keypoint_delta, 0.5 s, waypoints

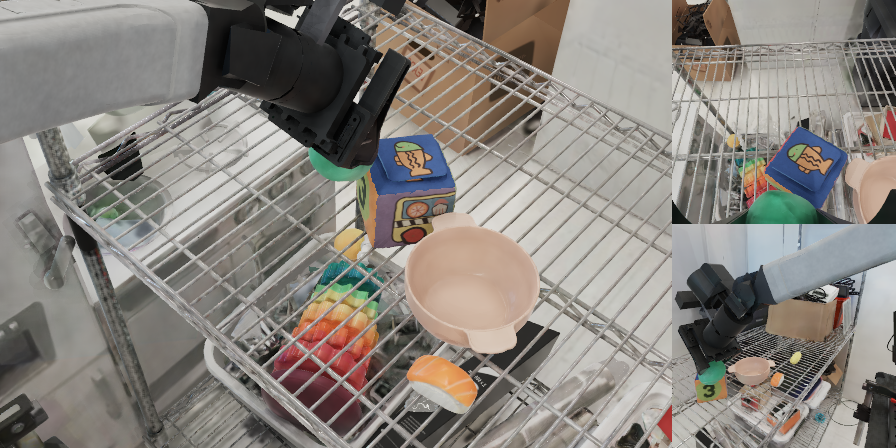R 7 479 526, 52 67 53, 70 2 -71, 54. Camera 605, 0 75 66, 100 0 0

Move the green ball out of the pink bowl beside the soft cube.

R435525545506495498497498505
